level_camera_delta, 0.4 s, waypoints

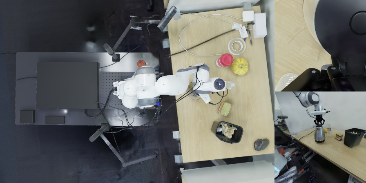R 441 1807 43, 0 100 0, -63 0 78, 30. Camera 1997, -2 100 0, 100 2 0

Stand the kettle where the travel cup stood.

R474507477500500499470
